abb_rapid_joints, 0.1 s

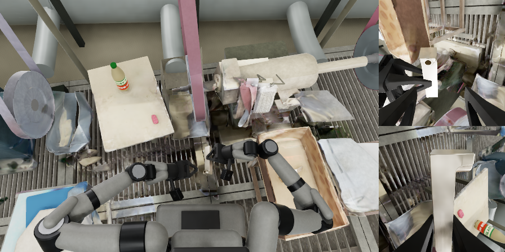R joints -10 56 -17 -130 -27 -51 -61, 344 -39 194, 0 67 -74, 6 74 67, 19. L joints -60 81 -79 -137 -50 -26 -14, 282 45 236, 16 -69 -70, 0 71 -70, 53. Camera 59 33 1263, 38 1 -93, -1 -100 -2
T_ROB_R: MoveAbsJ [-9.9,56.4,-16.8,-130.3,-27.2,-51.0,-60.6], vmax, fine, tool0;
T_ROB_R: g_MoveTo 19.2;
T_ROB_L: MoveAbsJ [-60.0,81.5,-78.5,-137.0,-49.7,-26.4,-14.2], vmax, fine, tool0;
T_ROB_L: g_MoveTo 53.1;

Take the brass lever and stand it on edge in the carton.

T_ROB_R: MoveAbsJ [-10.8,68.3,-11.8,-130.0,-21.0,-51.1,-61.3], vmax, fine, tool0;
T_ROB_R: g_MoveTo 0.0;
T_ROB_L: MoveAbsJ [-63.0,86.6,-77.4,-137.5,-47.3,-31.2,-12.1], vmax, fine, tool0;
T_ROB_L: g_MoveTo 54.2;
